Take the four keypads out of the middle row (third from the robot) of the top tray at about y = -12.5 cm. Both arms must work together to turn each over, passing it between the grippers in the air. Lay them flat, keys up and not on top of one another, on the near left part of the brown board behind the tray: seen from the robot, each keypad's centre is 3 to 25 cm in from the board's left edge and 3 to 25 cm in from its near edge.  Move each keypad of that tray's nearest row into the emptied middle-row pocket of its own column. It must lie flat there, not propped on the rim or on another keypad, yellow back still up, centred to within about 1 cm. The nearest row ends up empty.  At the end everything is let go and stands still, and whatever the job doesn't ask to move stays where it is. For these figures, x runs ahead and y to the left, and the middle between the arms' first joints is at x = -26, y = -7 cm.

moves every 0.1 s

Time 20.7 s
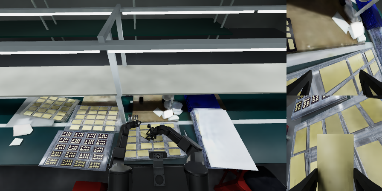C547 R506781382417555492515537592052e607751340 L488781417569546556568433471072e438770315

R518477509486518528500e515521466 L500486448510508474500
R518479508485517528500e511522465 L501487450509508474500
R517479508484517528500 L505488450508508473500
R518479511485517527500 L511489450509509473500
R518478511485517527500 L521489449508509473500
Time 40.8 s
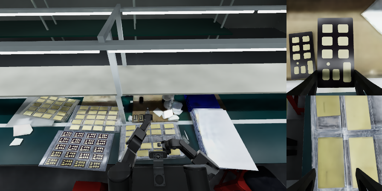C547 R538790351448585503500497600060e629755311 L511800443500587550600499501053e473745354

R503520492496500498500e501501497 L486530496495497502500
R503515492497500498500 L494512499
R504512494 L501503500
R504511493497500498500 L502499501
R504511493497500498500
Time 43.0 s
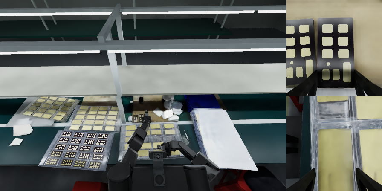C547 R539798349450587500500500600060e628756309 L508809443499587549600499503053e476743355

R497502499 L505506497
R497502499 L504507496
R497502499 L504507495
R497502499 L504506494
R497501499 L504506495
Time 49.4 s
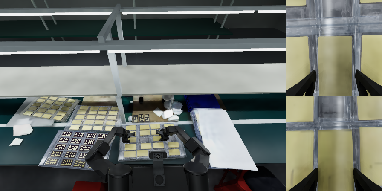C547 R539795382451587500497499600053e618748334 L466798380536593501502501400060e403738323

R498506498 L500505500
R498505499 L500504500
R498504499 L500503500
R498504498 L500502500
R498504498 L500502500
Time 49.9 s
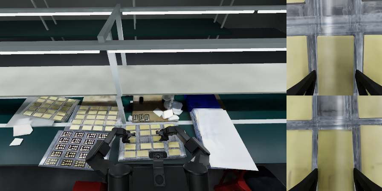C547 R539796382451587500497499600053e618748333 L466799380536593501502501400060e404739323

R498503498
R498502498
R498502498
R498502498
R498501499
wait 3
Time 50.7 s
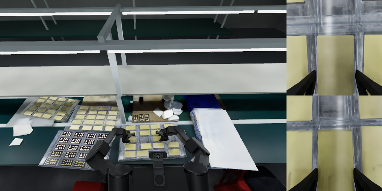C547 R539797382451587499497499600053e618749333 L466799380537593501502501400060e404739323

R500500500500500500514 L500501500499500501487
R500500500500500500507 L500500500499501501487
R500496501 L500494500499501500493
R500491503 L500489502499500500494
R500484502498501503500 L502481502499500499494
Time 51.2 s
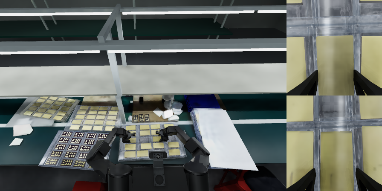C547 R538796381450587497497502600060e618749333 L467799379537593498502497400053e404739323

R501479501498502505500 L503471505500500498504
R506478503496507511512 L507463509498495491500
R506476503493510517512 L512460507494491483500
R514480502490513519507 L513466507491488480500
R514485497487515522500 L516469507489486477500
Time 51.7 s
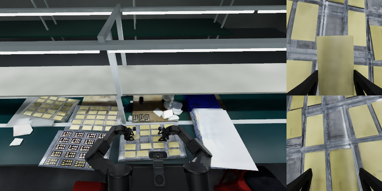C547 R535785380426567493507518598070e622749329 L478783380564576493513480403053e404737325

R515488497486516522500 L518474508488485477500
R516487497486515522500 L521478506487485476500
R514485498487515522500 L525482503486486475500
R513485499487515522500 L531483502486487474500
R509484497486514522500 L535481503487487473500
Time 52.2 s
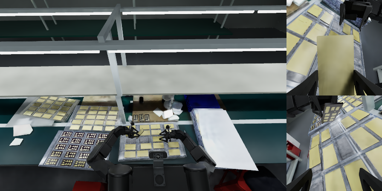C547 R537777377405530500515547587070e626754317 L489773383591542500522452415053e406742322

R507484498487514522500 L534481502487487474500
R503482498488514522500 L535481501487487473500
R498480497488513523500 L537478499488488472500
R492479498488512524500 L539477499488489472500
R486479500488512525500 L539476499488489472500
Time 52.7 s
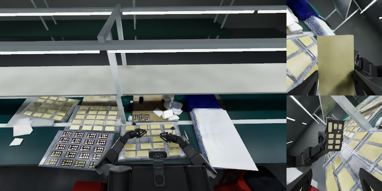C547 R537769378404489526509576564070e623762304 L508766388597494525510422438053e417758315

R483481501491510521500 L538475500492492480500e534529490
R483483503494508516500e476520486 L538476499497497488500e531522497
R486484505498504509500 L527474501501500493500
R488486504501501504500 L517479501502501497500
R497490503 L506485502503500500500
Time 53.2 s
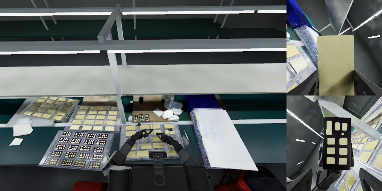C547 R530766379410475537500583556070e615769300 L521761388593481532502416446053e429767313

R500491503 L503487500503501500500
R500492502 L502486500503502499500
R500492502 L502486500503501499500
R500492502 L502487501503501499500
R500492502 L502486500503501499500
R500492502 L501488501
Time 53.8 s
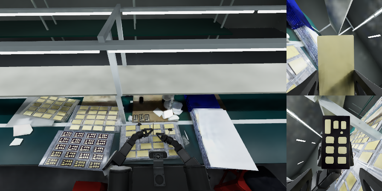C547 R529765379410475536500583556070e615769300 L522759388593481532502417445053e429767314

R501493502 L500492500
R501495502 L499497501
R501498501
hold
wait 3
R494497502499502500500
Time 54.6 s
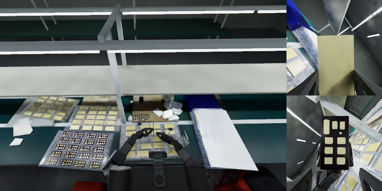C547 R529764380411475537501583556070e614769300 L522758388593480531501417444053e429766314

R488495504498503501500
R482491503
R481492504
R486495504
R490497501
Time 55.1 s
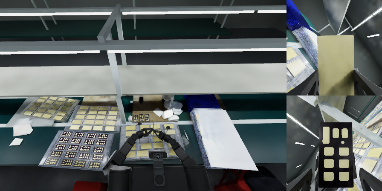C547 R524760383412474540501583556070e610771302 L522758388593480531501417444053e429766314

R494501499
R496501498
R496501498
R496502498
R496501498
R496501498
R497502498
R498502498
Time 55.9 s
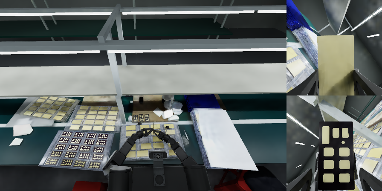C547 R523760383412474540501583556070e609771303 L522758388593480531501417444053e429766314

R499502499
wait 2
R499501500
R498501500
R498501500500501500475
R499501501500501500475
R500501500499500500487 L500500500500500500514
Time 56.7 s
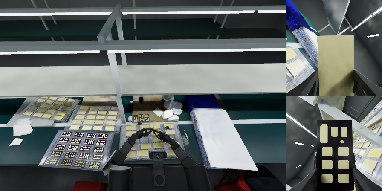C547 R522761383412474540501583556053e609771303 L522758388593480531501418443055e429766314

R501501500499500500494 L500501500500500500507
R503500499500500501494 L497501499
R505500499500500501494 L494502498
R510501506499500500504 L485505495500501501500
R516500512 L476508491500501502500
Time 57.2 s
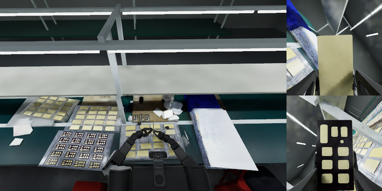C547 R522760383412473539499583556053e609771304 L520757388593480530500418442060e427765314

R520502526497504492500 L466513487504504511500
R523505536496506484500 L464515479508508518500
R522503537497506479500 L463515476512511523500
R518502537496507477500 L466514474514513525500
R510501534495506477500 L469510475515514526500
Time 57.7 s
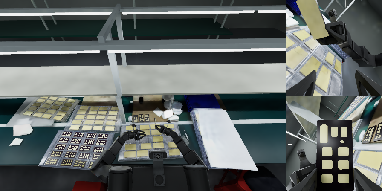C547 R529765399413502549527585546053e614765312 L504763379599506515515431430060e411755311

R506504533495506476500 L469510474514514526500
R503507532495505476500 L469511472514514526500
R502508531495505476500 L470513471514515526500
R500511532495506477500e486485535 L471513470514515526500e479477492
R499514532494506477500e481485536 L471513471514514526500e482479491
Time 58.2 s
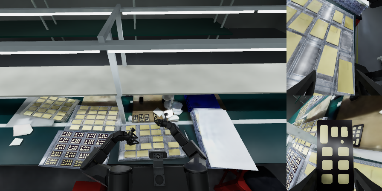C547 R532770416430545556568566532053e613756329 L488771367586552498521461410060e398741310

R493519531492507478500 L473511470513514524500
R493520531492506477500 L471513471514515525500
R495522530492506477500 L472515471514515525500
R497526530492507476500 L475517469513515524500
R497530527491507476500 L477522468509513519500
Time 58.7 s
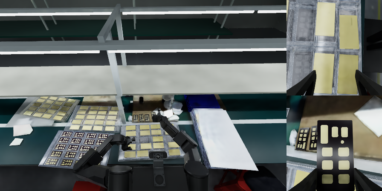C547 R528781432466577554594531514053e595745350 L472779355549587501507498400060e391732305

R498531526491508476500 L479528466505509513500
R500537525492508476500 L485534470500504507500
R501542524492508477500 L491530476496502502500
R506543516494506486500 L495523490
R510539511497505494500 L496522494
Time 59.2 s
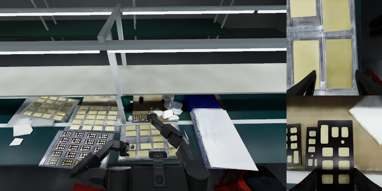C547 R521797443496587549600501507053e569735361 L467790348541591502500502400060e390733300

R515530504497504498500 L499519494
R518524500496505498500 L502516493
R512511501498503499500 L502512494
R503504499 L501509494
L501508494
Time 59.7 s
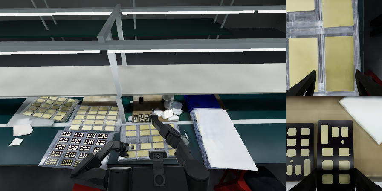C547 R527804443501588547600497503053e566735361 L466793348541591502501501400060e390734299

L502507494
L502507494
L502507494
L502506495
L500504497
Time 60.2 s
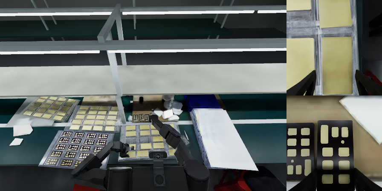C547 R527804443501588547600498503053e566735361 L467794346541591500501500400060e391735299

L500502498
hold
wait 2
R500504501501500501500 L501503499
R500507502502500501500 L501506499
R502511500 L501508499
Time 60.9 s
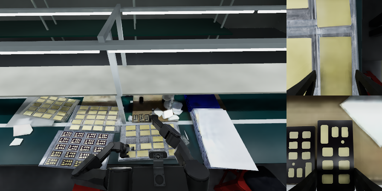C547 R527805445499587549600499503053e565735361 L467796346541591500501500400060e391736299

R501513497 L500507499
R501512497 L500505500
R501510497 L500504500
R502509497 L500504501
R501508497 L500503500
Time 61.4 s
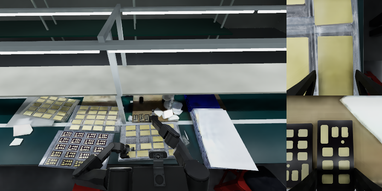C547 R527807445499587549600499503053e563735361 L467799346541591500501500400060e392737298

R501507497 L500502500
R500507497 L500502500
R500506497
R500505497
R500504498
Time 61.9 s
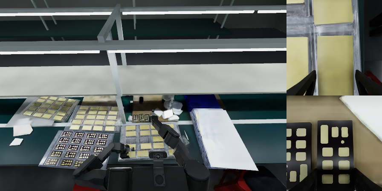C547 R527809444499587549600499502053e562735361 L467799346541591500501500400060e392737298

R500504497
R500503498
R499503498
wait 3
R500501500501501500514 L500501500501499500487
R500501500501501500507 L500500500501499500487
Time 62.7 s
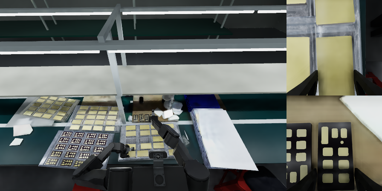C547 R527808445500587549600499502059e562735361 L467799346541591501501501400053e392738298

R499497500 L500494498499500500493
R500494502 L500489499499500500494
R502483504 L500486502501501500494
R505474503 L500484504502501500504
R511464490503490500500 L500480510
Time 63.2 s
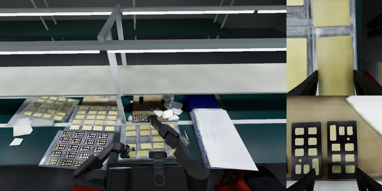C547 R524802443497589546600501503060e568735360 L468797345541591498502497400053e392737299

R528464476503484498500 L498476516503501500500
R535471456502475498500 L496476523504500501500
R529477440501467498500 L495479525504500501500
R524477433501463498500 L496482526
R526477432501464499500 L496485529502498501500
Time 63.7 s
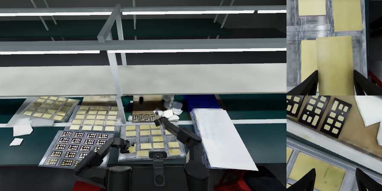C547 R539789421479589541587499549060e607735351 L467790354541591500502499400053e393735304

R529484433500466499500 L498486529
R530489432500467498500e559484462 L502487529
R531493431499468497500e552483462 L502489530
R531495432498469498500 L501489531
R532493436499469498500 L500491531502498500500
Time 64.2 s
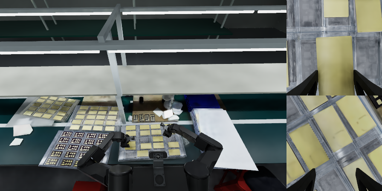C547 R551784391462590522547498588060e633727336 L467787365541591500503499400053e395735312

R534495437499470497500 L500492530
R533500434499471497500 L501494529
R533501436500471497500 L502495530
R530505442499483497500 L501499526
R525510448499494498500e520491464 L499503522
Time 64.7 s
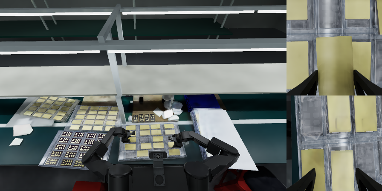C547 R567784360460592502500498600060e647715322 L467788376541591500504499400053e400736320

R517517456498497499500e514500470 L498505513
R511518469 L499503508
R506514489 L499504505
R505514494 L500508505
R505513497 L501508503
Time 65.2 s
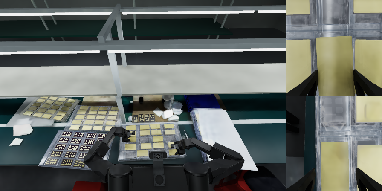C547 R570792350460591500497499600060e650717315 L467793379540592501504500400053e402738321

R505512498 L500507501
R505508498 L499501502
R503505497 L499497503
R502504497 L500496504
R502503497 L500496503
R502503497 L500496503
R502503497 L500496503
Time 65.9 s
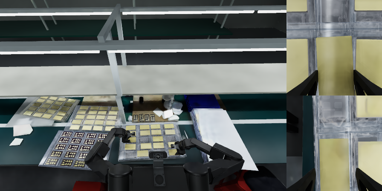C547 R571793350460592500498499600060e650717315 L467795378540591501504499400053e403739321

R502503498 L500496503
R502502499 L500497502
R502501500 L500497502
L499498502
L500498501
L499498501
hold
R502504500499499500500 L501501500500501499500
R503508500 L501504501500503499500
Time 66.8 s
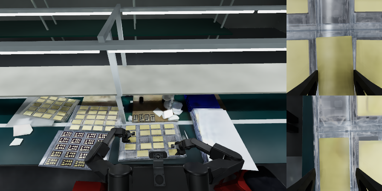C547 R572794350460592500498499600060e650717314 L467795378541591501503500400053e403739321

R504510500 L500506501
R500509497 L502506503499500499500
R498508497 L501505502
R496507498 L500506502
R496506498 L500505501
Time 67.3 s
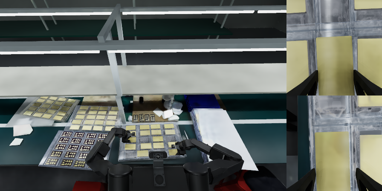C547 R574798351461592500498499600060e650718314 L467796379542591501501501400053e404740321

R496505497 L501505501
R497505497 L501505501
R496505497 L500505500
R496503498 L500504500
R496502498 L500504499
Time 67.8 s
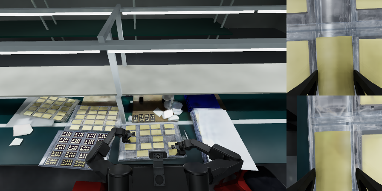C547 R574799351461592500498499600060e649719315 L467797380542591501501501400053e404740321

R496502498 L500504499
R496502498 L500504499
R496501497 L501504499
R497501498 L500503499
R498500498 L500502499
R498500498 L500502499
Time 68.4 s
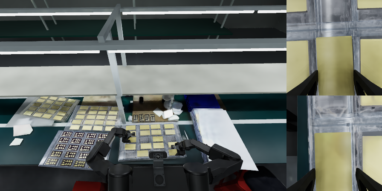C547 R573799350461592500498499600060e649719315 L467798380542591501501500400053e404741322

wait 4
R500500500500499501486
R500500499500499501486
R501500501501500500493
R501500501501500500494
R501500501500499500494
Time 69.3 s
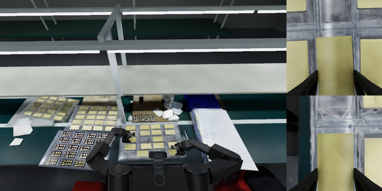C547 R573799350460591499496500600053e649720315 L467798379542591501501500400053e404741322

R501500501500500500504
hold
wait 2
R501494502 L500500499500501501514
R501489502 L500500500500501501507
R501484505 L501495501
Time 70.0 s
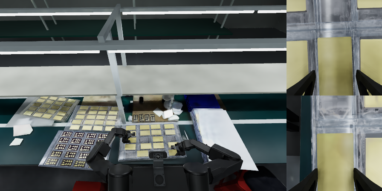C547 R573799349460592497497501600053e649719315 L467798379541591501501500400061e404741322

R499481506 L500490504
R498476518 L503482501
R500473526 L503475499
R501474538504501500500 L512466489503501499506
R503478544503501500500 L515463479503499498506
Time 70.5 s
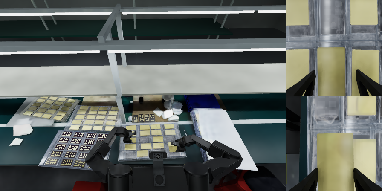C547 R573791356461592496495502600053e648716319 L472790377544590501505499400063e403739321

R499482547 L523468464503501497500
R498484549503502500500 L531476452501501497500
R500487549503502500500 L536485443500501496500
R500490548 L537487444501502495500
R500497543 L531498451501502496500
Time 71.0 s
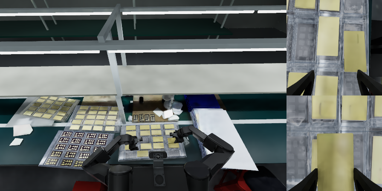C547 R572787375460592497494501600053e642717329 L488782357549587503509499400065e401743313

R500501538 L527506459502502497500
R502506524 L519512472500502497500
R502507515e494509503 L513514481500503497500
R501507507e497510499 L502516493
R498511504 L500516495
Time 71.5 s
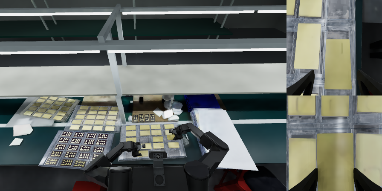C547 R572792382461592499496499600053e638720333 L494789348552585505508501400065e403749307

R498511501 L499514498
R499506502 L500511498
R500501503 L500506497
R500498503 L500504496
R499497504 L500503496
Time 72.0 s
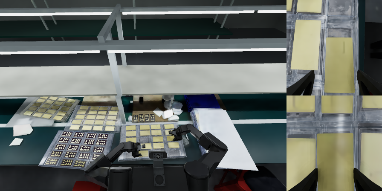C547 R572795382461592498496500600052e637722333 L494792348552585505508501400065e404750306

R499497504 L500503496
R499497504 L500502497
R499497503 L500502496
R499497503 L500502497
R499498502
R499498502
R500499501
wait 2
R499501499500501499500 L500504499
